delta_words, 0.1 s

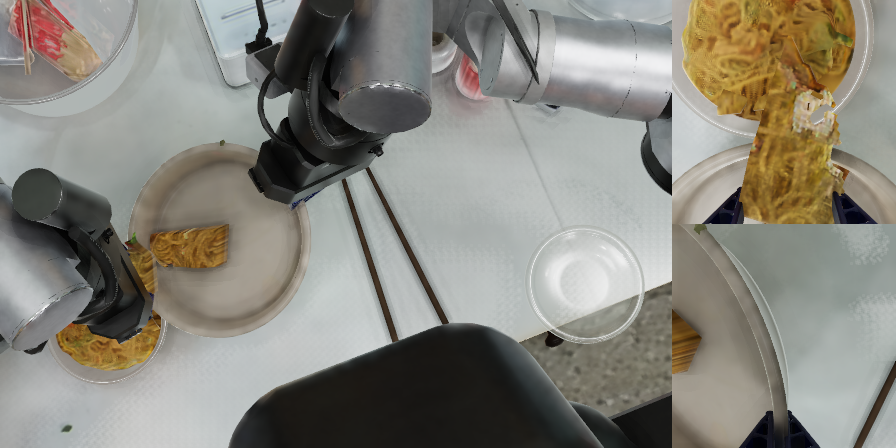R -40 935 195, -32 93 -17, 80 36 48, 7. L -195 938 119, 8 100 4, -50 0 87, 45. Camera 1063, 0 98 18, 100 0 0

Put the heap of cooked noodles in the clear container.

R right 0 tipaway 0 close 7 L left 8 down 2 near 12 tipnear 1 tipleft 2 close 2
